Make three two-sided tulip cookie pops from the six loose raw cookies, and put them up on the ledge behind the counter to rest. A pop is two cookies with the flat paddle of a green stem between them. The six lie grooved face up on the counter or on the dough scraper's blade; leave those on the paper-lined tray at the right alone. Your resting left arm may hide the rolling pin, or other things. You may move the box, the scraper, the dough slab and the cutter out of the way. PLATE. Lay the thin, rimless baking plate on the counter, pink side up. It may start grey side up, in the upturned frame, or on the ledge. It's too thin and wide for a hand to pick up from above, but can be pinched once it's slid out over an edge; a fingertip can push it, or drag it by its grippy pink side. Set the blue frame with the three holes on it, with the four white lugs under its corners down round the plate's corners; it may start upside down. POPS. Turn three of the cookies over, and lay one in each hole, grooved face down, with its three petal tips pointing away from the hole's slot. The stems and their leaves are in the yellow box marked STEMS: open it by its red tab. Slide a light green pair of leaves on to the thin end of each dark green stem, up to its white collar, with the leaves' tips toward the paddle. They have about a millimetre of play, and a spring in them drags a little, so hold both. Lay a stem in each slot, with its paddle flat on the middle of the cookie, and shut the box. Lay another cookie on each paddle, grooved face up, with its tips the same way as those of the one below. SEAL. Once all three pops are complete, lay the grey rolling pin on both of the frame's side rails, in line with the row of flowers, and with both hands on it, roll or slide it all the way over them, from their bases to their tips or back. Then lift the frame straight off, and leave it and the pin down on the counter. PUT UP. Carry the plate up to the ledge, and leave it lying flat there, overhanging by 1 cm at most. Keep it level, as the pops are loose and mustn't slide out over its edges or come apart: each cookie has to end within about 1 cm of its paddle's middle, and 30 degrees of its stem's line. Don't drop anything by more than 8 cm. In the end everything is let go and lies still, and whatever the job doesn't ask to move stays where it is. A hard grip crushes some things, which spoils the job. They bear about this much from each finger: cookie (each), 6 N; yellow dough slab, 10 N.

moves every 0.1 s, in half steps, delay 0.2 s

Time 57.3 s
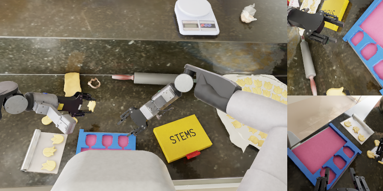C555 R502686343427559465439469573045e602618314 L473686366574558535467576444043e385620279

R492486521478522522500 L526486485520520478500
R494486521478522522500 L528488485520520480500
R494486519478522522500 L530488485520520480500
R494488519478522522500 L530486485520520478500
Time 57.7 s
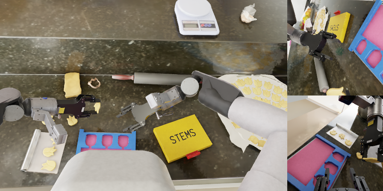C555 R500682347414541469456473586045e604624312 L479682363586540530473588461043e385624280

R492488519476522522500 L530486485520520478500
R492488519476522522500 L530488485520520480500
R497494512487512513500 L517494492511512487500
R497494508489510511500 L515494494509510489500
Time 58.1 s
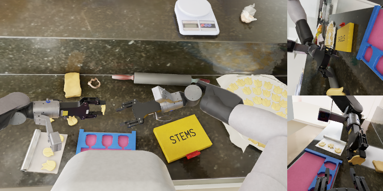C555 R498678351405522478474483595045e606629311 L485679359595522522483596480043e387628284

R495488512487514513500 L517490492513512487500
R497492510487514513500 L521490492511512487500
R500496504493506509500 L513496495507508493500
R500496504493506507500 L510496497507506495500
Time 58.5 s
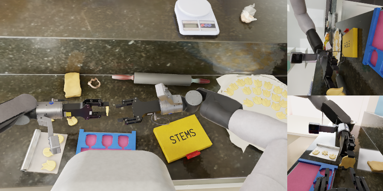C555 R496677354402512485484491598045e607632310 L488677357598511515490599489043e390632288

R497494508491508507500 L511494495507508493500
R497494508491508509500 L513492495507508491500
R497494508491508509500 L513494495509508491500
R497494508491508509500 L513494495509508491500
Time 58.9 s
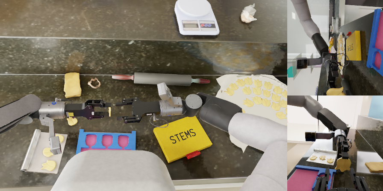C555 R496675355401505490490496599045e608634309 L491676356599505510495600495043e392634290

R500496504495506506500 L508496497505504494500
hold
hold
hold
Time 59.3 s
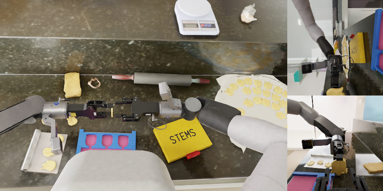C555 R495674356400500494494500600045e608635309 L492675355600500506500600499043e393637292

hold
R492498499
R484498498
R482496496
R484496496
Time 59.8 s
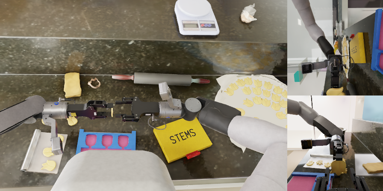C555 R495674356400500495495500600045e608636309 L492674355600500506500600499043e393637292

R490498497
R488498497
R486498499
R484498498
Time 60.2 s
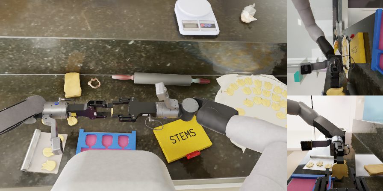C555 R492674356400500495495500600045e607636310 L493674355600500506500600499043e393637292

R490498499500498500486
R496498500500498500486
R500500502500500500491
hold
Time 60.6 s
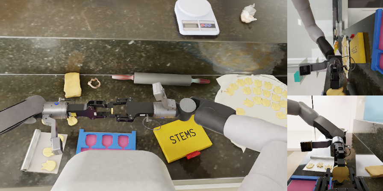C555 R490674355400500494494500600038e606636310 L493674355600500506500600499043e393637292

hold
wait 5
L500500502500500500514
L500500502500500500514
L500500498500502500510
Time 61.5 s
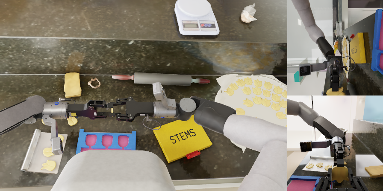C555 R490674356400500494494500600034e606636310 L492674355600500506500600499045e393637293

hold
hold
hold
hold
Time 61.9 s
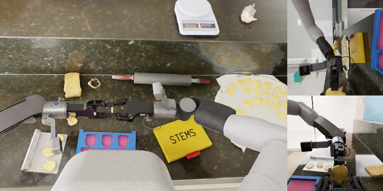C555 R490674356400500494494500600034e606636310 L492675355600500506500600499056e393637292

R504500500 L470500499500500502500
R510500501 L440502496
R510500501 L447502502502498504500
R510504501505496494500 L460512500500498518500
R510508497509492491500 L462518494499500530500
R508510497518486484500 L456516493498498534500
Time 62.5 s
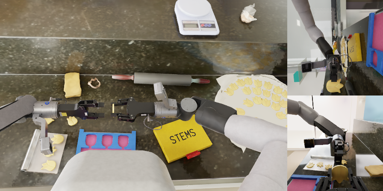C555 R491674355400501493493499600034e606635310 L484676354600504505496600499056e391635289

R507516491522480480500 L461518492498498536500
R505514492522478478500 L461518490498500538500
R507516493522480478500 L463516490498500540500
R505514492524480478500 L463516490500500538500
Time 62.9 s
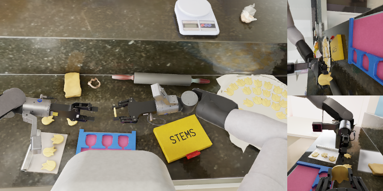C555 R493677353403514482481489597034e605632312 L477681353596529505471596497056e388629285

R505516492524478478500 L463516490500500538500
R505514492525478476500 L463518490498500538500e497456490
R505514492525480476500 L465516490500500538500
R507514493524478478500e485480510 L463518490500500540500
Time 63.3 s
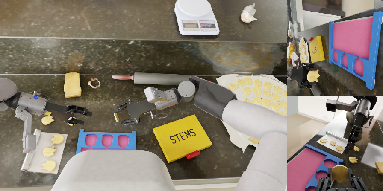C555 R494682351410533471463477590034e601628314 L469685351583555505445584496056e386621281

R505514490522478478500e483482510 L465516490498502538500
R503512492522480480500 L465518490498502538500
R503512490524478478500 L465520490498500540500
R505514488524476478500 L465520490500500540500
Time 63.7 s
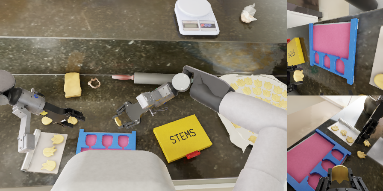C555 R496686349422552466446471579034e598623317 L461690349565576503424565495056e387614280

R503514488524478478500 L465518490500502540500e507486507
R505516488524478478500 L465518488498502538500e507494509
R505514488522478478500 L471518489498500536500
R505514488523478476500 L467522488498500538500
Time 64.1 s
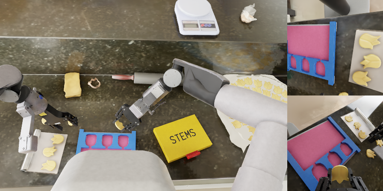C555 R497690347437569465430468563034e594618318 L453694347540592503409540494056e389608282

R505516488523476476500 L465520488498502540500
R503514486524476478500 L465520488496502540500e515500526
R505516487524478478500 L465520488496502540500e515506528
R505514487522478478500 L487516491498500520500
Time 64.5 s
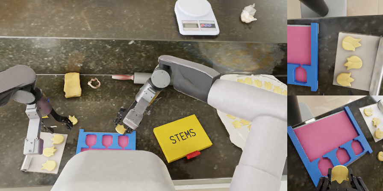C555 R499694345455584469416472546034e588612320 L445698345513599501401513493056e392604285

R505516488523478476500e462460502 L501506494
R505516488523476476500e460460502
R507516487525476476500
R507514489522480480500
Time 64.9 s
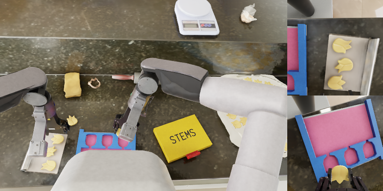C555 R500697343473594478406480528034e582606320 L442701344500600500400500494056e394605288

R505512488518482484500
R505510492514486485500
R503510492514486485500
R505510492516486484500
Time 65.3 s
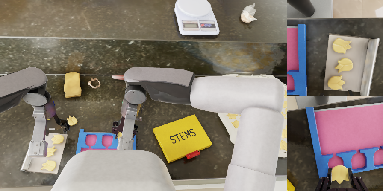C555 R502700341489599490401490512034e576601321 L442701344500600500400500494056e394605288

R505510490516484484500e462472494
R505506492509490491500e472478495
R502502498504496496500
hold
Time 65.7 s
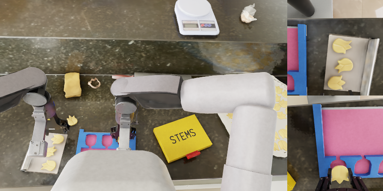C555 R502702340499600499400499502034e570597320 L442701344500600500400500493056e394605288

hold
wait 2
R504504500
R504510500
R502514500
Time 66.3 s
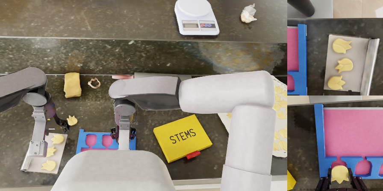C555 R502703340500600500400500501034e569596320 L442701344500600500400500493056e394605288

R502516498
R500514498
R500510500
R500510500
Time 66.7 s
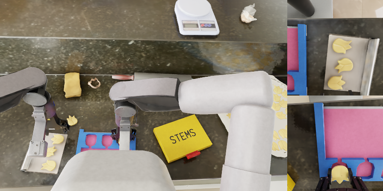C555 R503705340500600501400500501034e568597320 L442701344500600500400500493056e394605288

R500510500
R500500500
hold
R500498500
R500496500
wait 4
R500498498 L500504498
R498498498500498502500 L499510494
L499510494500498500500
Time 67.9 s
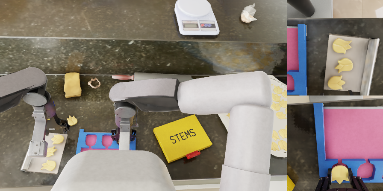C555 R503705340500600500400500501034e568597321 L442701344500600500400500493056e394605288

L499510494
L499512494500498500500
L499510494
L499510494498498500500
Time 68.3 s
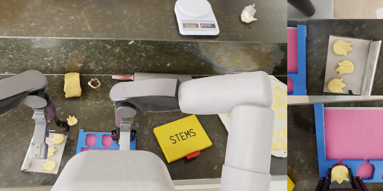C555 R503705339499600500400499501034e569597321 L442703343500600500400500492056e393606288

L499512494500496500500
L498510496
L499510494
L499512494500498500500
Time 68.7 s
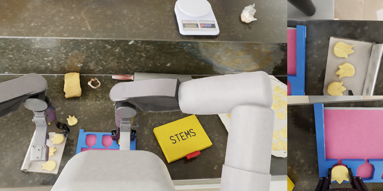C555 R503705339499600500400499500034e569597321 L442705342500600500400500490056e393607288

L499510494e494516497
L498510496e496516500
L500512500
L500508500
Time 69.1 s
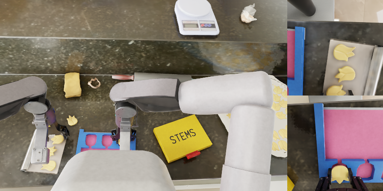C555 R503705339499600500400499500034e569597321 L442706341500600500401500489056e392609287

L500506502
L500506502
L500506502
L500506502
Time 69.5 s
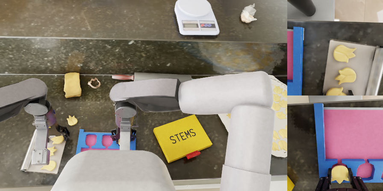C555 R503705339499600500400499500034e569597321 L442708341500600500401500489056e391610287

L500508502
L500500500
L500500500
L500498500
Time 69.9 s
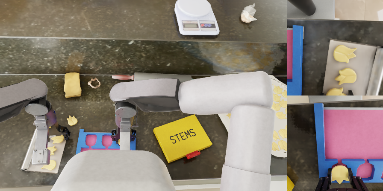C555 R503705339499600500400499500034e569597321 L442709341500600501401500489056e392610288

hold
hold
hold
R500500500500500500506 L498500500500500500484
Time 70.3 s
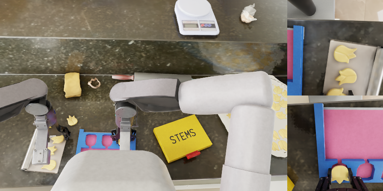C555 R503705339499600500400499500034e569597321 L442709341500600500401500489056e392610288

R500500500500500500506 L500500500500500500484
L500500500500500500489
hold
hold
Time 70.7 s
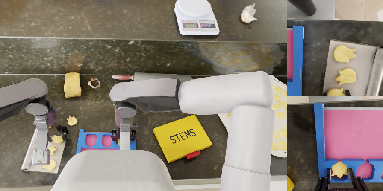C555 R503705339499600500400499500039e569597320 L442709341500600500401500489043e392610288

hold
R500474500 L500496500
R500448500498502502500 L500494500
R496450504491508511507 L502472500502500498500
R491466505486514519507 L502452500
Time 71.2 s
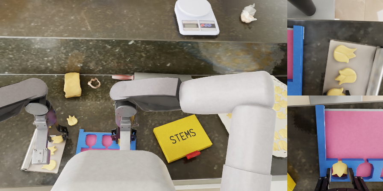C555 R503702339499600499400499500039e570596320 L442708341500600500401500489043e392610287

R491480507484520522500 L516452504506504485500
R489484505481520524500 L526462505507506475500
R492486503479520526500 L530474503507504469500
R491486505479520526500 L534476504510504465500
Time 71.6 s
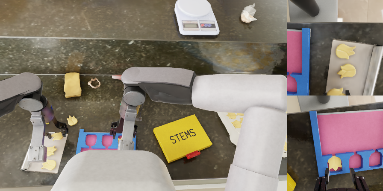C555 R501695339486598490401487511046e577596318 L444701341507600502401507491043e390609283

R491488505479520526500 L534480500508506463500
R491488505479520526500 L534480500508506465500
R492488503479520526500 L532480501508504465500
R491486505479520526500 L532480501508504465500
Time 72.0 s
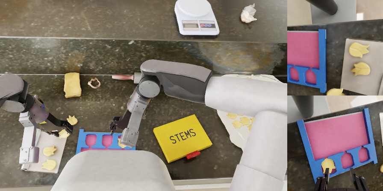C555 R498692339466592479408472526046e586602318 L451696342532595507405532497043e385614276

R491486505479520526500 L532482501508506465500
R491488505479520526500 L532480501508506465500
R494490503479520526500 L530482501508504465500
R494488503479520524500 L530482501508504465500
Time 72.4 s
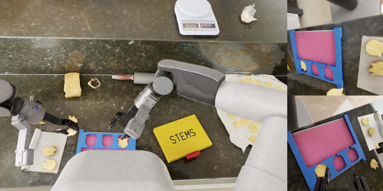C555 R496688340446580472419460543046e593607316 L459691342555583510417555504043e382619271

R494488503479520524500 L532482499506506464500
R491488505479520526500e531546489 L532482499506506464500
R492490503477520526500e532548487 L530484499508504467500
R492488503477520526500 L530484501508504467500
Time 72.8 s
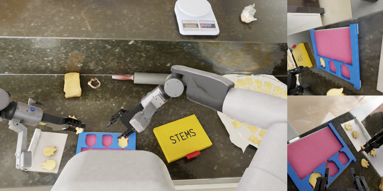C555 R494685340429564471434454559046e599614314 L466686342575565512434574511043e381623268

R494490503479520526500 L530482501506506464500
R492490501479520526500 L532484501506506464500
R492490499477518526500 L532484499508506467500
R492490499477518524500 L534484498508506467500
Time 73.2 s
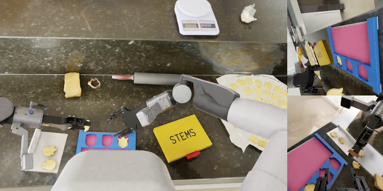C555 R491681341415545474452453574046e604621312 L472682343590543512456588518043e381626270

R492490501479518524500 L534484500508506467500
R492490499480516522500 L530488499505506468500
R496496498486510515500 L520494500504504480500
R498498498489508513500e509526491 L516496500504504484500
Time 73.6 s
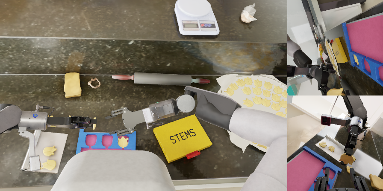C555 R489678342405525480471457586046e608627310 L479677343598519509479595525043e383629275

R496496500489510513500e509526491 L516490500504504482500
R496498500489510511500 L516494500504504484500e509524513
R496498498491506509500 L514496500503502486500e507522511
R498498500493504507500 L512494501501502488500
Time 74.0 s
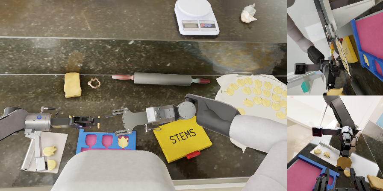C555 R489676342402515486481462591046e609631308 L482675343600506507492596528043e385632279

R496496502489510513500 L506498499
R494490503484514518500
R494496497486510517500
R496502496493504507500
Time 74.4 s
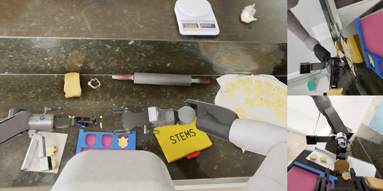C555 R488674343401505491490467594046e610634307 L484675343600500506498596529043e386635281

R498504498
hold
hold
hold
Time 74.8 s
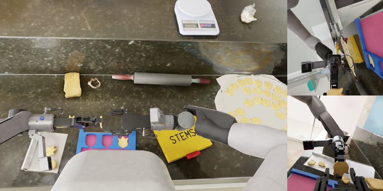C555 R487674343400500494494470595046e610636307 L484675343600500506499596529043e386635281

R492502501
R486500502
R484498502502502498500
R485498504
R486496500
R486498500
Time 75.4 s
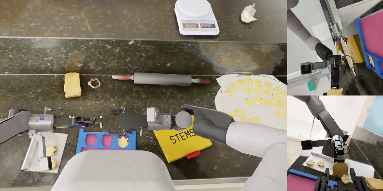C555 R485674343400501495495470595046e609636308 L484675343600500506499596529043e386635281

R488500501
R494500499500500500487
R498500500500500500487
R500500500500500500491
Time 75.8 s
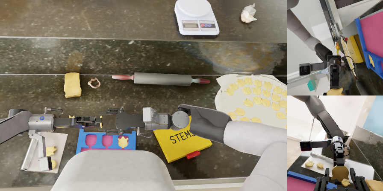C555 R482674343400501495495470595044e608636309 L484675343600500506499596529043e386635281

hold
hold
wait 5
L500500500500500500515
L500500500500500500515
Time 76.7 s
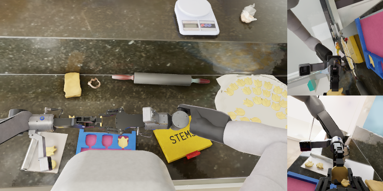C555 R482674343400501495495470595034e607636309 L484675343600500506499596529043e386635281

L500500500500500500510
hold
hold
hold
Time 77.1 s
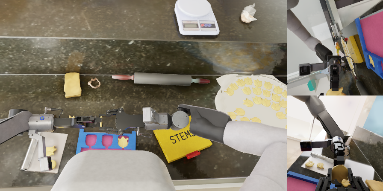C555 R482674343400501495495470595034e607636309 L484675343600500506499596529056e386635280

hold
R504500500 L470502499500498502500
R510500501 L440504496500498504500
R510500501 L450504499
R508504501505496494500 L464510498495494513500
R506508499509492489500 L467516492491494525500
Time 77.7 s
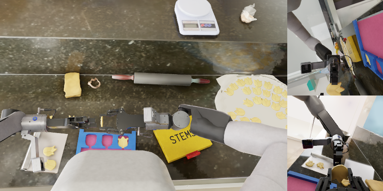C555 R483674343400501495495470595034e608636309 L478675342600501506497596529057e384634277

R506514503516488482500 L463514492489490531500
R502516502519484476500 L467514492489490531500
R502516504521482474500 L469514489488490533500
R502514502523480474500 L469516489488490533500
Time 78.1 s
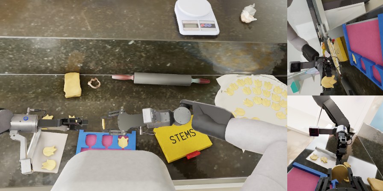C555 R484677342401511488485464592034e607633309 L471679341597520511478595522057e381630270

R502516502523480474500 L469512489488490533500
R500516504523482474500 L471514491488490533500
R500518502523482474500 L471512491490490533500
R500516502523480474500e478480516 L471514489490492533500
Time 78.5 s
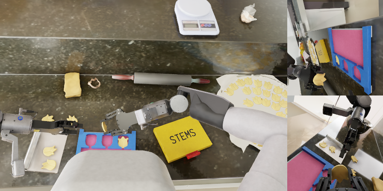C555 R485681341408532477464456582034e604628313 L464684340588545515453588510057e379627262

R500516502521480472500e476482516 L471512489490492533500
R498512504521482474500 L471514489488490533500
R498512502523482474500 L471516489488490533500
R500514502523480474500 L471516489488492533500
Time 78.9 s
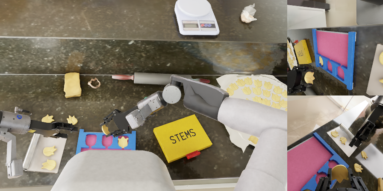C555 R486686341420553471445453569034e599624316 L458688338573567517433574499057e379626258

R500516500523480474500 L473516489488492533500
R500516502523482474500 L473518491488492533500
R500516500521480474500 L473518489488492533500
R500516498521480474500 L473518489488492533500
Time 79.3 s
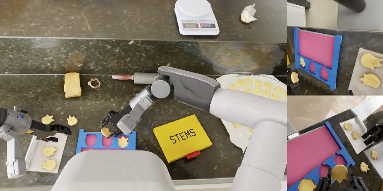C555 R486690341435571471428455553034e592618319 L451692336553584514417555487057e379624258

R500516500523480472500 L475518489488492533500
R500516500523480472500 L475518489488492533500
R498516498521480474500e455482511 L473518487488492535500
R500518498521480474500e453484509 L473518487488492535500
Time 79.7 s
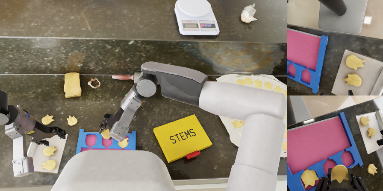C555 R487694340454586475414464535034e584612322 L444696334530595510408531476057e380622263

R496514498519482476500 L477518489489492531500
R498510500516484480500 L481516490489494525500
R500510502514488483500 L483514492492496521500
R500504502509494491500 L490508497495498512500
